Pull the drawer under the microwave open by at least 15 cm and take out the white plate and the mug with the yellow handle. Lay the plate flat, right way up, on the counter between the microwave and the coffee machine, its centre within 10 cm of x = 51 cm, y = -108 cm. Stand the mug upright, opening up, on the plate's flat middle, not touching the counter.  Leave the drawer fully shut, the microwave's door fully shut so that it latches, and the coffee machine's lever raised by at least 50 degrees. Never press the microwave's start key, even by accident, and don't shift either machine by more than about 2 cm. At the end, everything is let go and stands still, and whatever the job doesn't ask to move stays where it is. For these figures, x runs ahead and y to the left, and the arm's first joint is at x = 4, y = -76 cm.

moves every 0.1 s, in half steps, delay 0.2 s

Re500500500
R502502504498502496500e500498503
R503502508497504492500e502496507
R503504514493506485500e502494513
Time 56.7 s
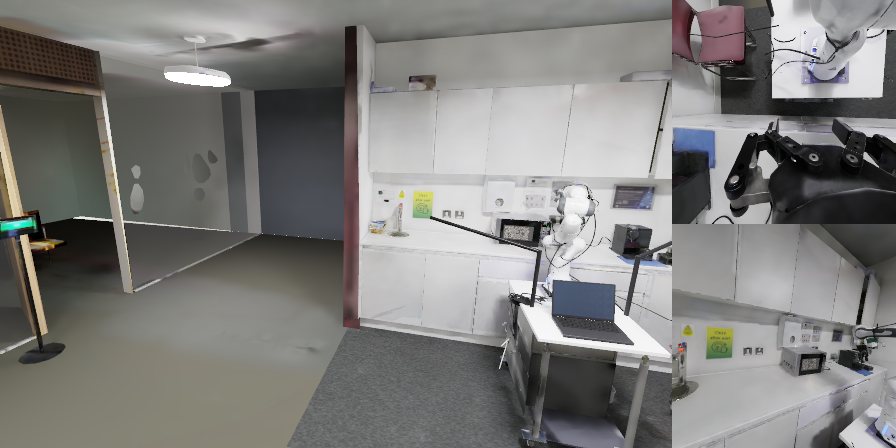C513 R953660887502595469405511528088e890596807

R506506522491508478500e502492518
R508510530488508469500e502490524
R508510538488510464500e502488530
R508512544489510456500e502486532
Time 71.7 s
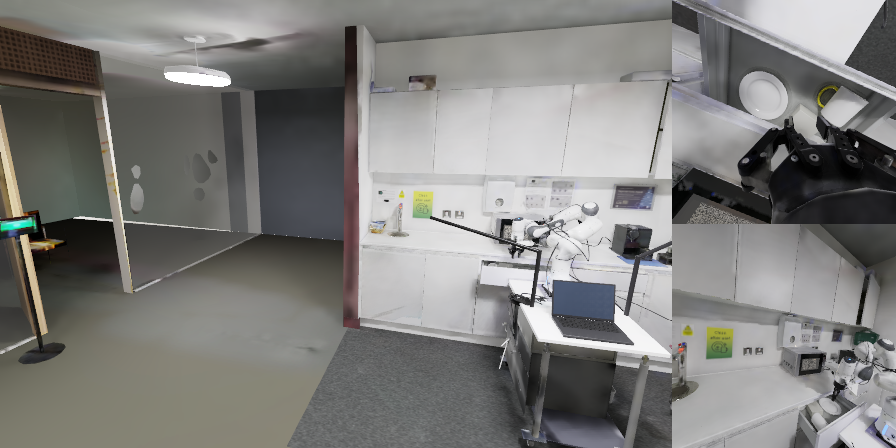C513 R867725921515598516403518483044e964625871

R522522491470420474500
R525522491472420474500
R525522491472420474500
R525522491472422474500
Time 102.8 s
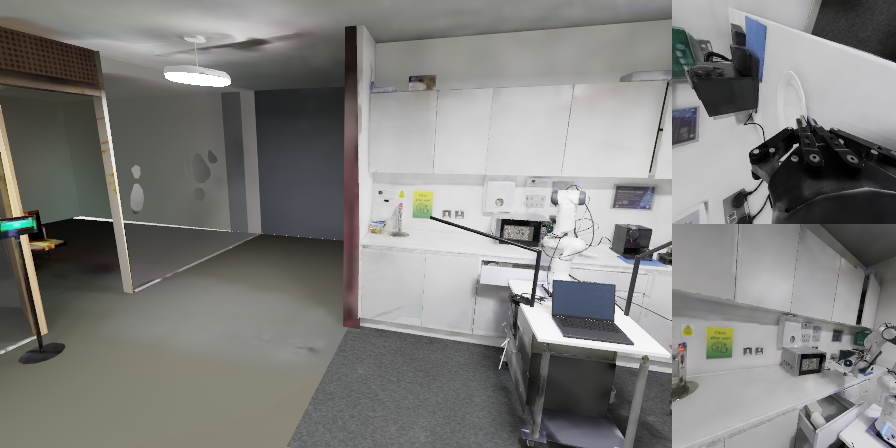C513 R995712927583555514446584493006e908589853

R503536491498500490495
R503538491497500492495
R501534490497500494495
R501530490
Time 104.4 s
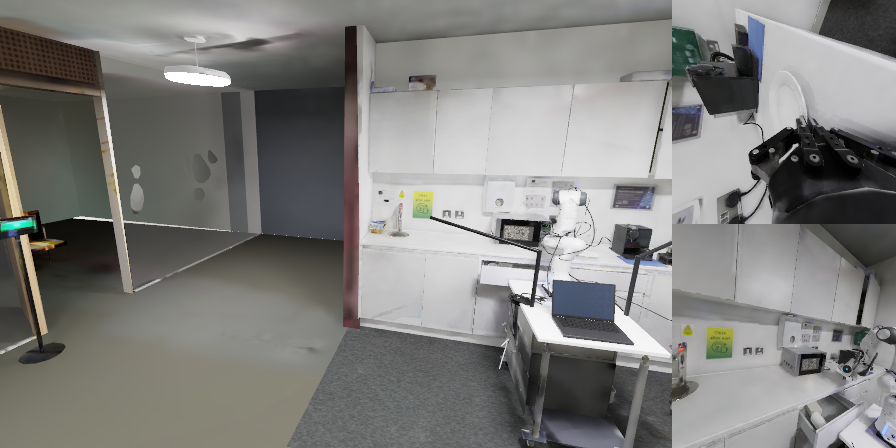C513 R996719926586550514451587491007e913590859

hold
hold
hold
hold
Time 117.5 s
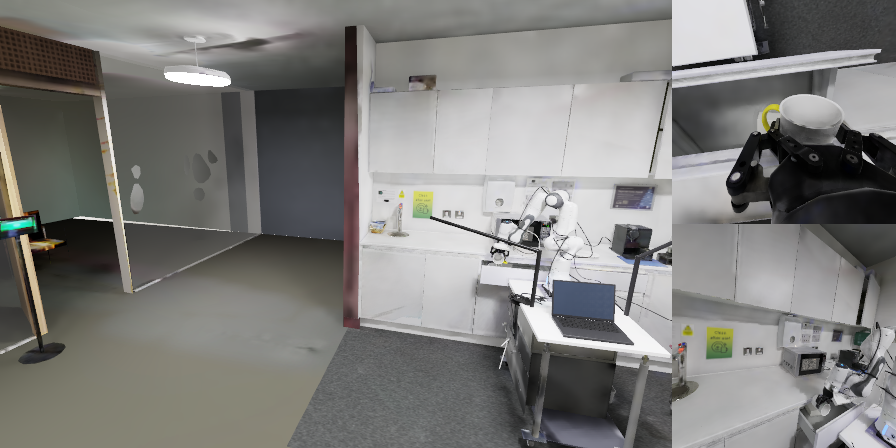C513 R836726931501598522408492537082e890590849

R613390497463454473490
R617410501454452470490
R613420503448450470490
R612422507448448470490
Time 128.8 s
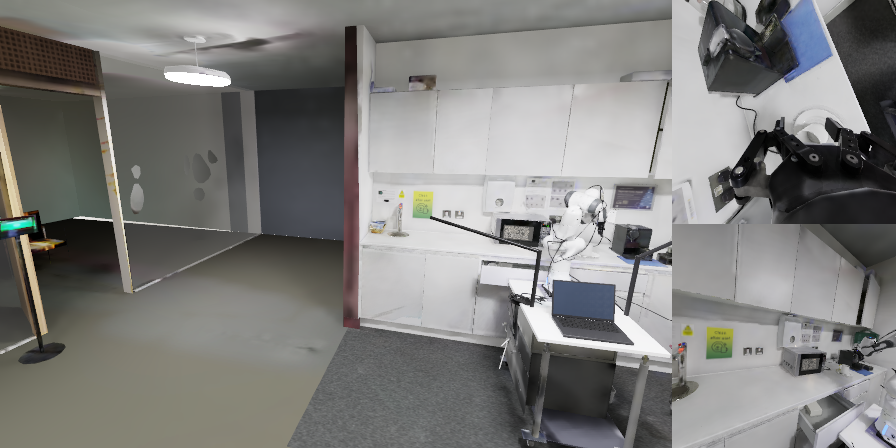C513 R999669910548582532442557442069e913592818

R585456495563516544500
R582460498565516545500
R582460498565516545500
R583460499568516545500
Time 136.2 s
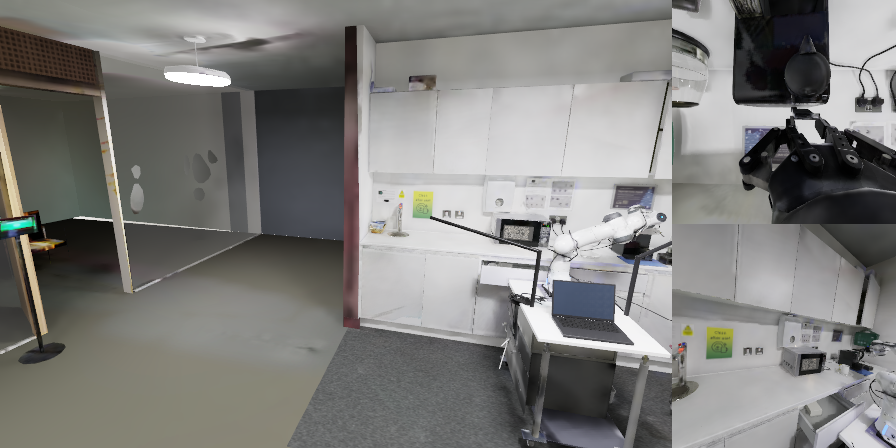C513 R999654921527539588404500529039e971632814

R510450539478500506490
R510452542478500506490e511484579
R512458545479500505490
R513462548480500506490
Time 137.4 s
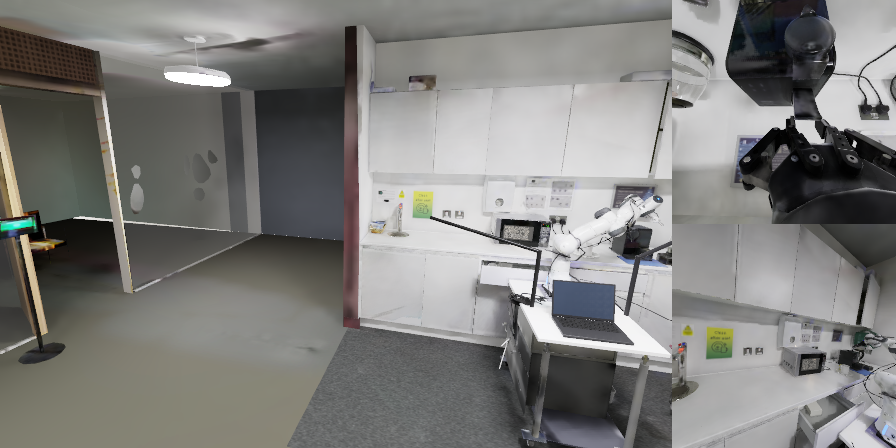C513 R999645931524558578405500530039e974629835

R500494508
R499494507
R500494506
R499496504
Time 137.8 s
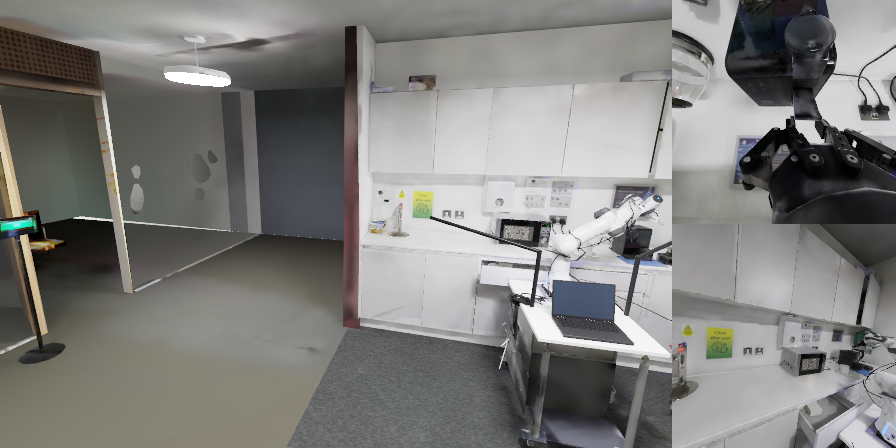C513 R999645932524559577404500530039e974629836

R497496503
R499496501
R497496500
R497496500
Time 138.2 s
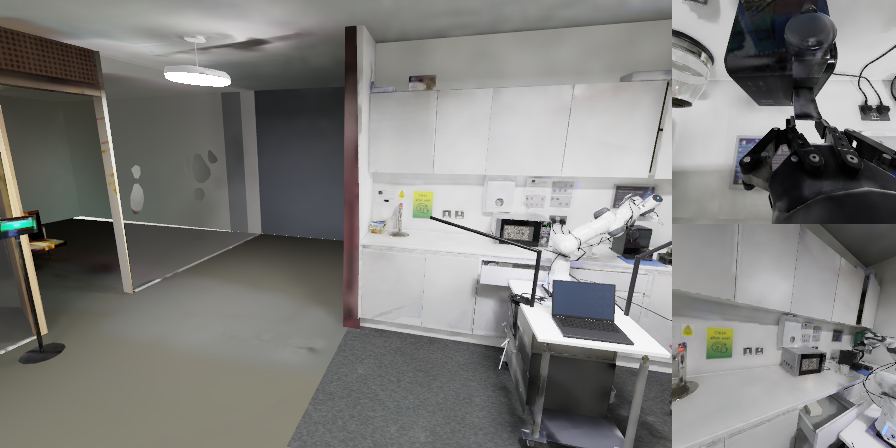C513 R999645932524559577404500530039e974629837

R497496500
R497496500
R497496500500500500533
R497496500500500500533
R497496500500500500533
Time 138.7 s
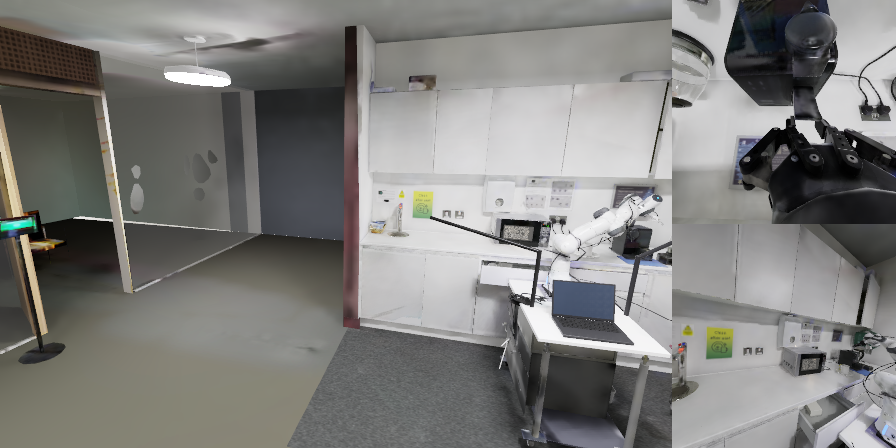C513 R999645932524560577405500530039e974629837

R498500496499500501525
R504506490500500503515
R504510487500500503506
R505510489
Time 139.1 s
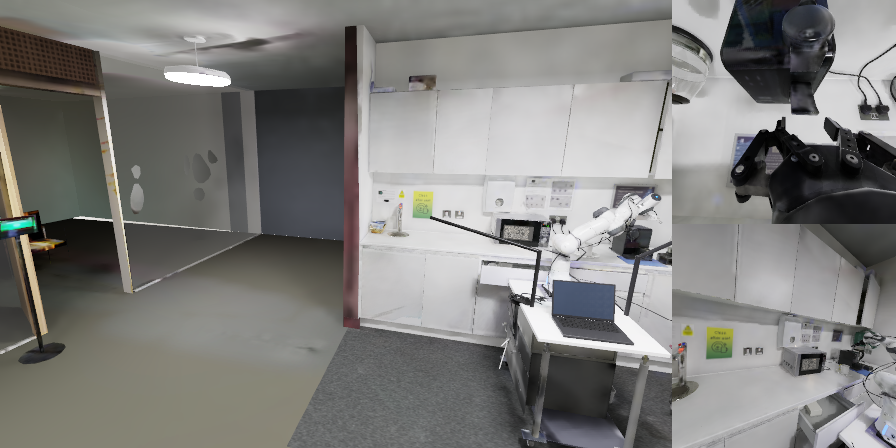C513 R999643934524560576404501529073e974628838

R504506493
R503504497
hold
hold
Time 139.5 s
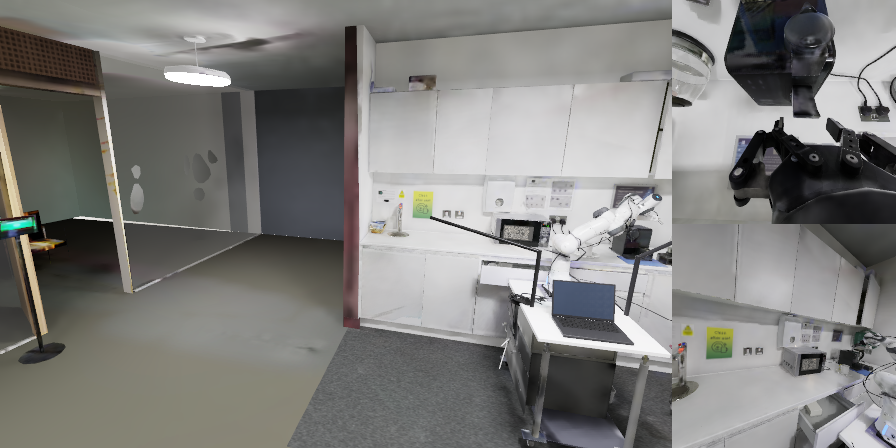C513 R999644932524561576404500529072e974629838

hold
hold
R499498504
R499496504
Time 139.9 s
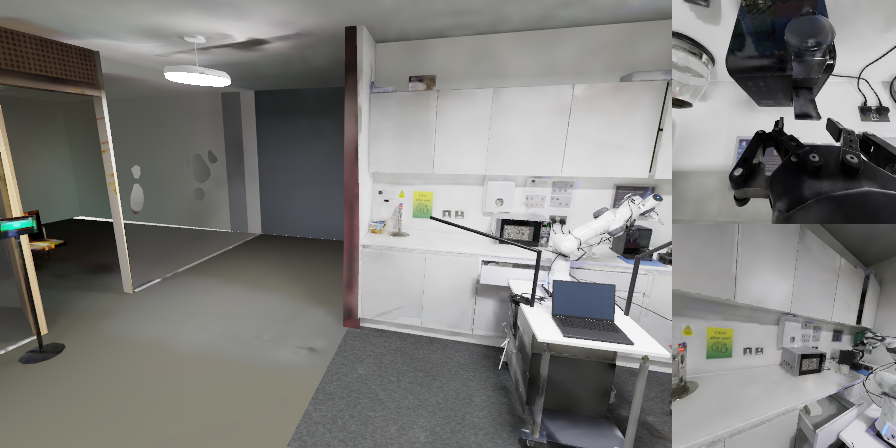C513 R999645932524561576404500530072e974629837

R491494478
R482492450500500500500
R471492423
R461496405494498500500
R438508420489498500500
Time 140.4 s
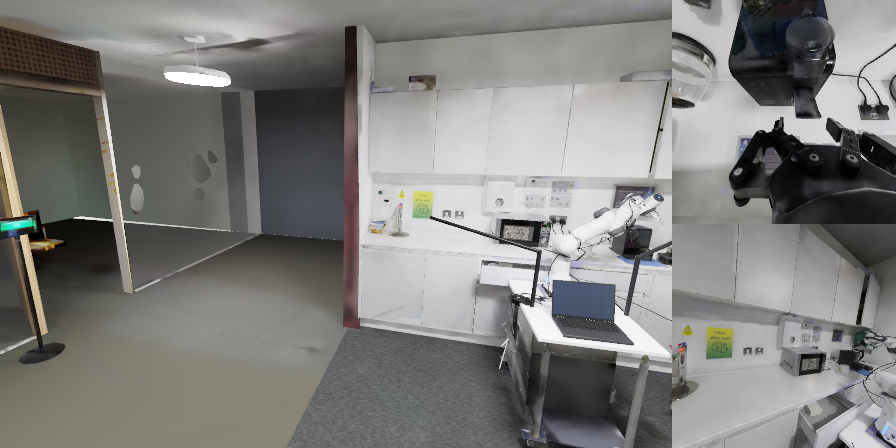C513 R999643928524559577405499530072e973628834

R418518444482498502500e438436420
R382538485475498503500e422422431
R356556512468498505500
R335574526461502507500
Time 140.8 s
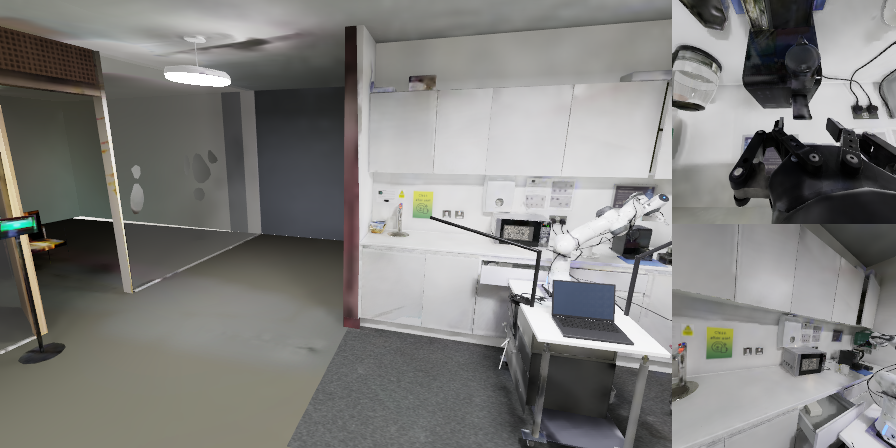C513 R999642918521561577404498528072e967622824

R324586529456506505500
R320594525456508505460e381400480
R318600517459510502460e379408485
R324604515465510500460
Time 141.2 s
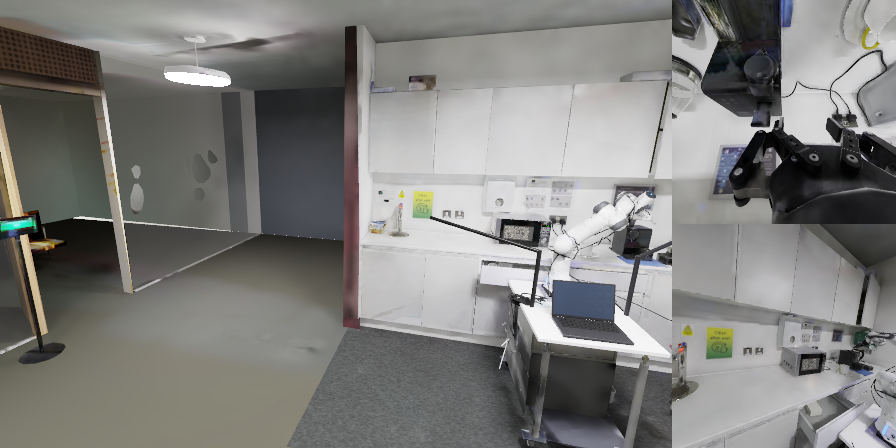C513 R999646926515570570403496525069e956612819

R326606514470510499460
R329608517474510498460
R331610519477510498463e405454487
R334610518480510498473e415464488
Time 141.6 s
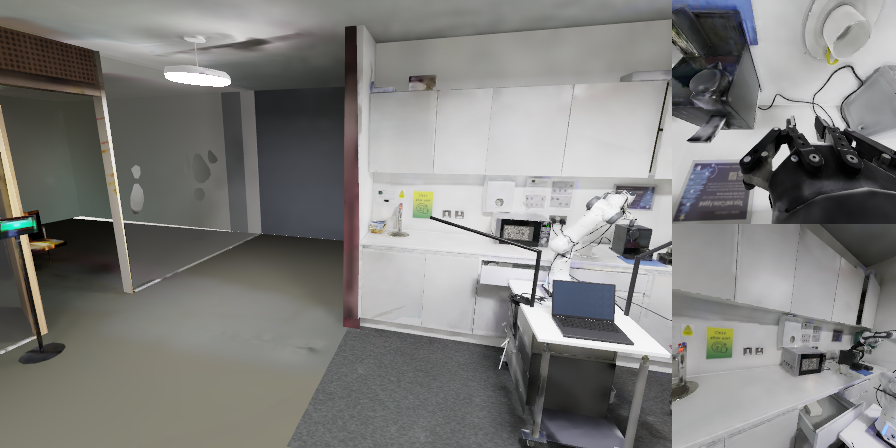C513 R999653934514577562403497525028e943603816

R334608521482508499483
R335602523484506499493
R337600524486506498500
R337600524486506498500
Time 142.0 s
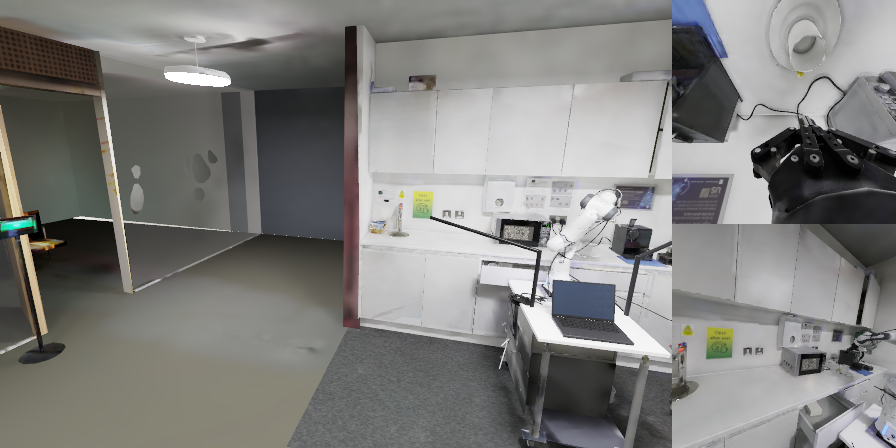C513 R999662941514581557404498527000e932598814

R337600524487506499500
R337600524487506499500
R339600524487506499500
R341598525490506499500
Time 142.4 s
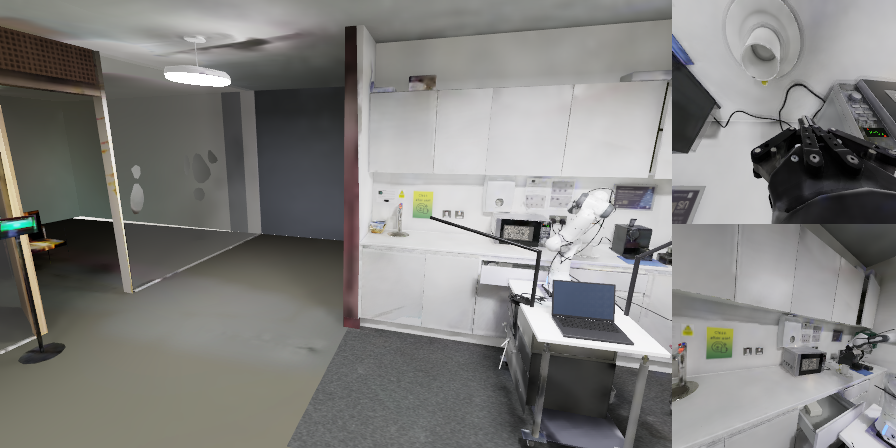C513 R991669949513583554404498526000e925595815

R342596527491506497500e460480534
R344592531497506497500
R345590532500506497500
R347586537504506496500
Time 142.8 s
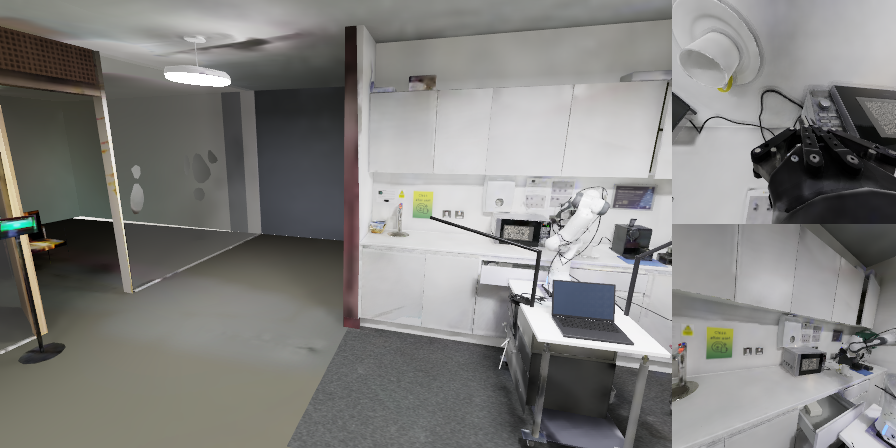C513 R965676957513584552404499527000e919592818

R348584538506506494500
R361580536507506496500
R375580533507506496500
R408578534506506497500
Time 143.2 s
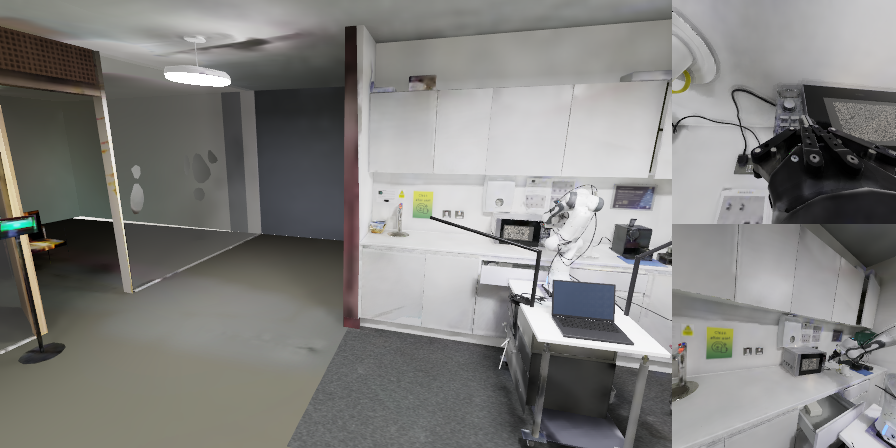C513 R940680967516581557404500527000e912590825

R434576534
R468570533
R492562537
R508554524
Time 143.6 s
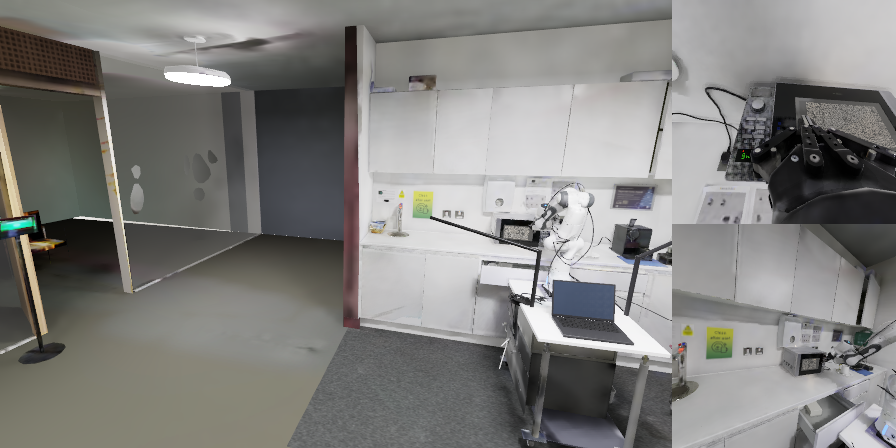C513 R925684974518578560404500528000e905588834

R514552511
R514550497
R514548488
R512546484
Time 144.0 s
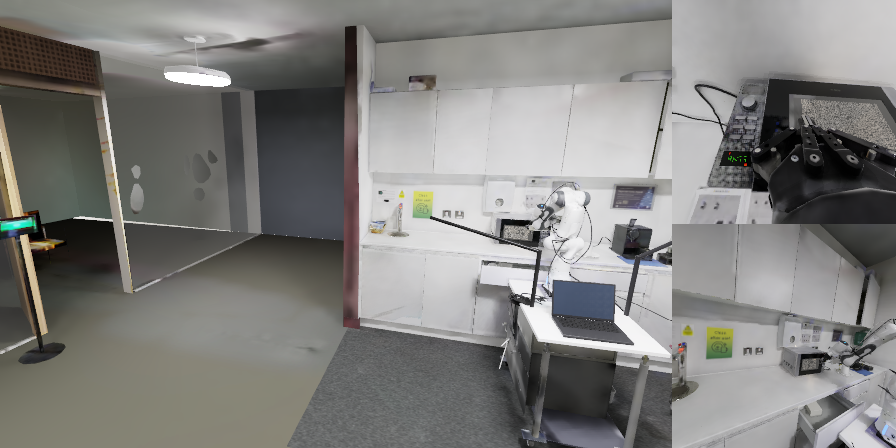C513 R924686979518578560404500529000e904588841

R511546483
R508542483
R502532486
R500518489
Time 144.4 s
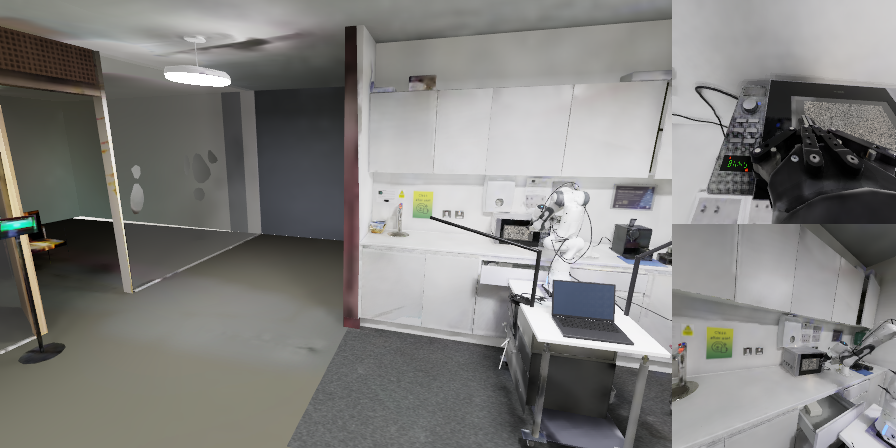C513 R926689978519579559404501529000e904588843

R498504493
R498496496
R499494499
R500494497
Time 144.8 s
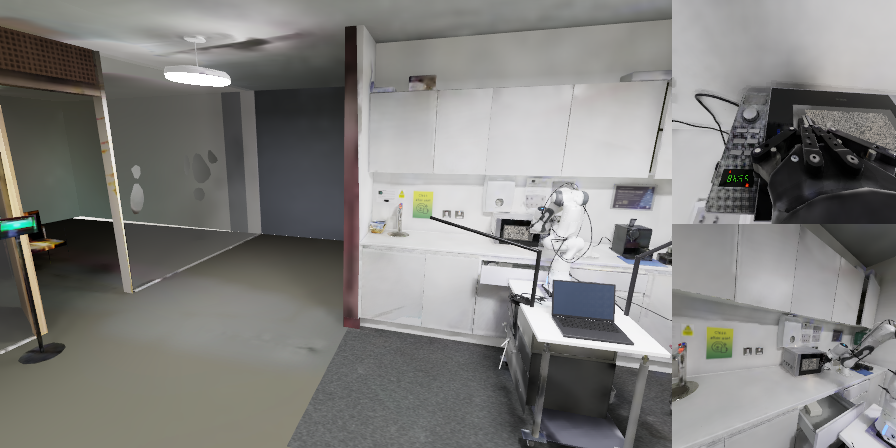C513 R926692977518579558404500529000e904588844

R500494497
R500494497
R500494497
R500496497
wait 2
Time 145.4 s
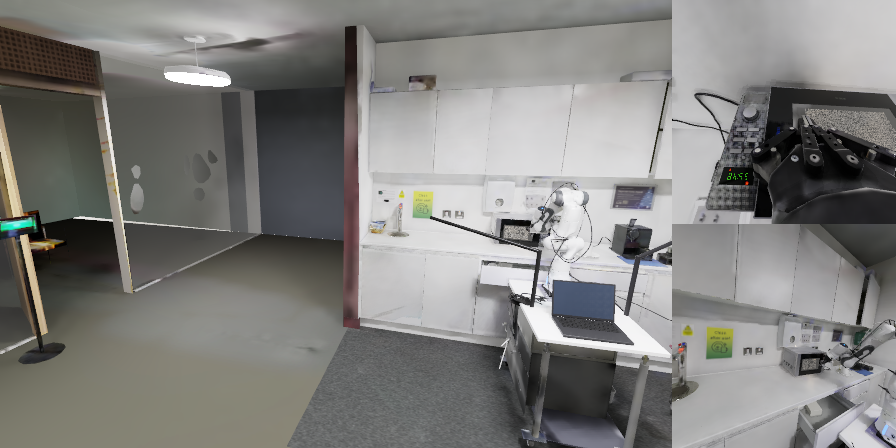C513 R925691977518579559404500529000e904588844

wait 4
R504502507
R506502514
R508504521
R511504529
R514504535
R514508541
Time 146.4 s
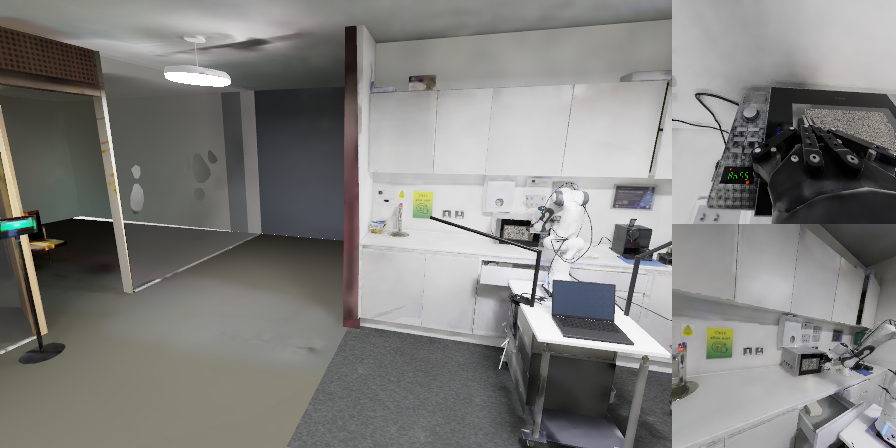C513 R925691977518579559404500529000e904588844

R515510542
R514510541
R514508538
R512508536
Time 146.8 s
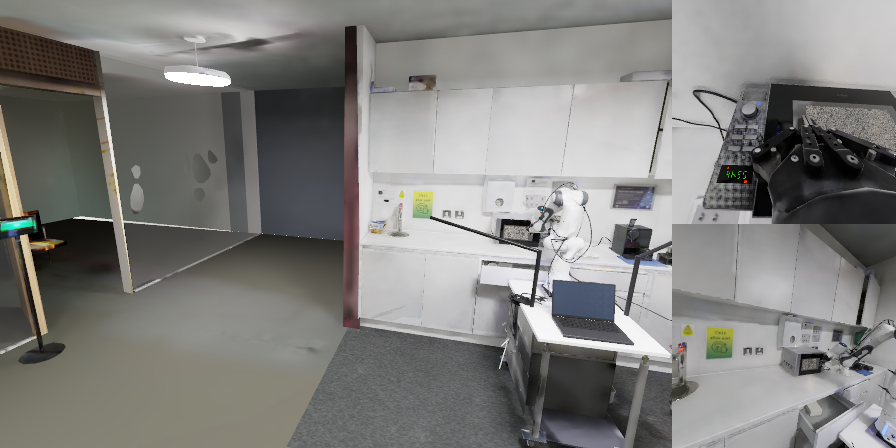C513 R926691980518579559404500529000e905588846

R514508535
R511508535
R511508535
R508508535
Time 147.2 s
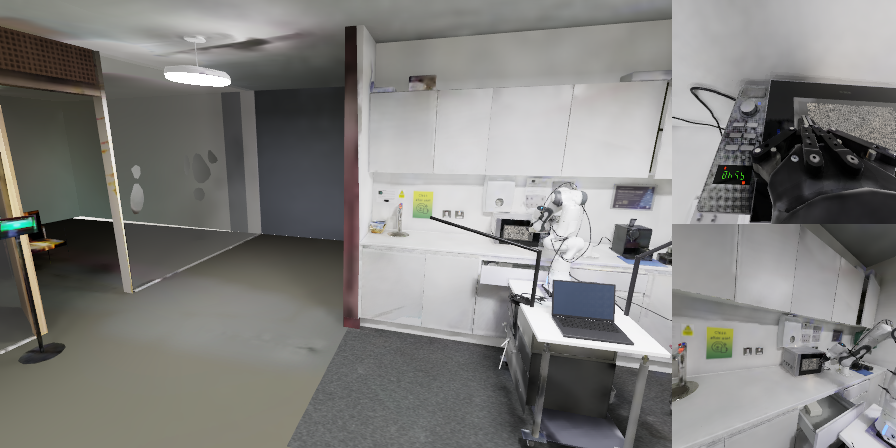C513 R927691982519579559405500530000e905588848

R509508537
R510506539
R510506542
R511506546
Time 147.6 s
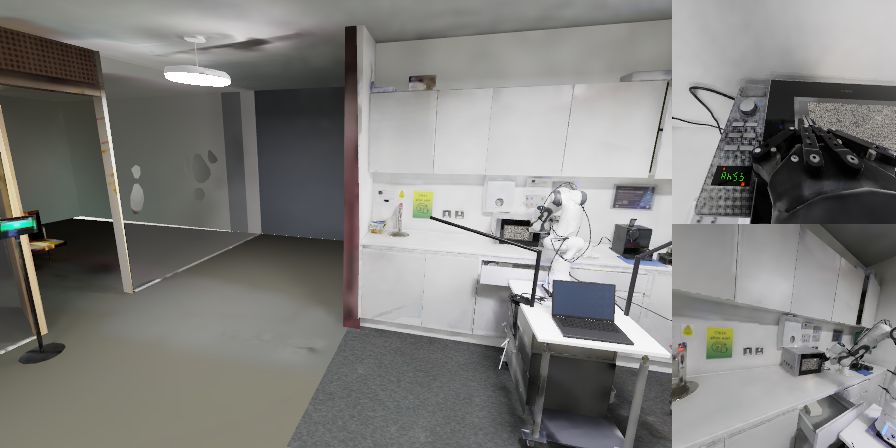C513 R928691983519579559405500530000e905588850

R513506548
R513506551
R513506553
R514504558
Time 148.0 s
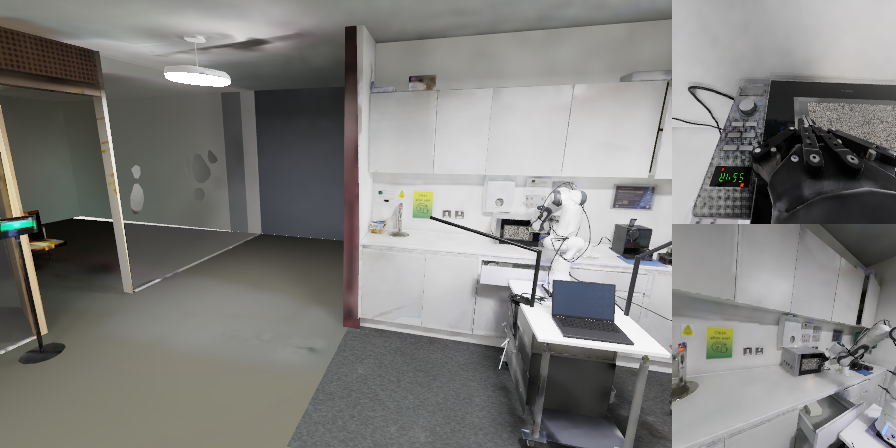C513 R928691984518579558405500530000e905588850

R516504559
R516504562
R516504562
R516504565
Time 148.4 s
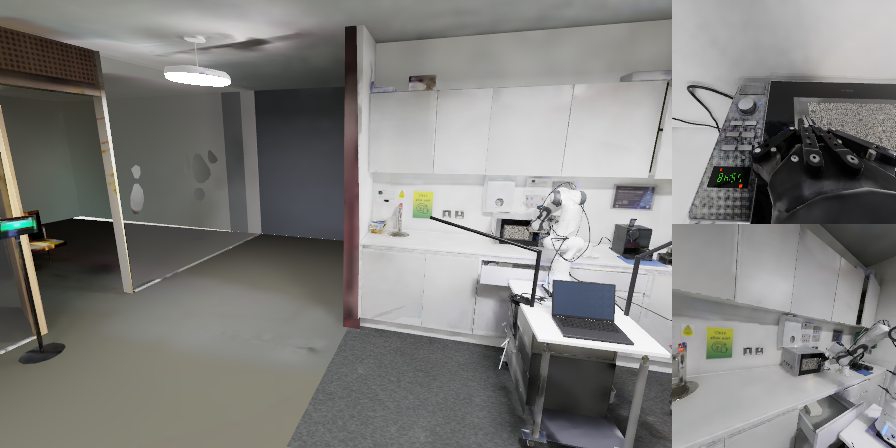C513 R929691985518579558405500530000e906588852

R514504560
R511504555
R514502555
R514502555
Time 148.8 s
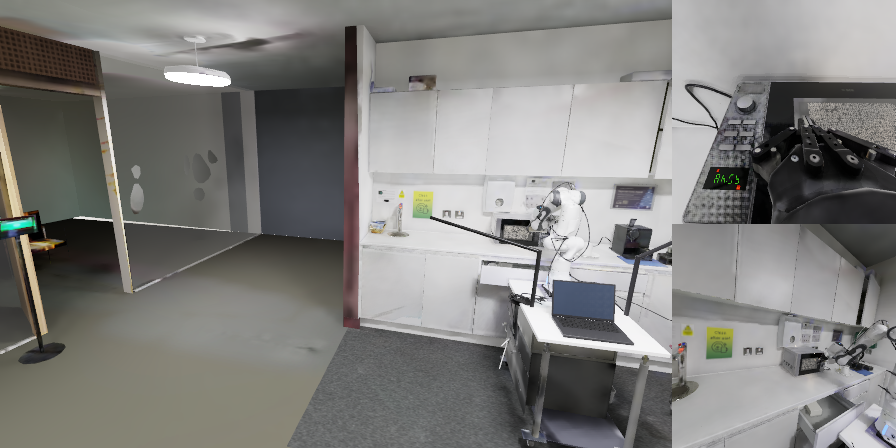C513 R929692986518580558405500531000e906589853

R514502555
R514502555
R514502555
R514502555
R503502523
R494500489
R474502440
R455502391
R420504366494500503500
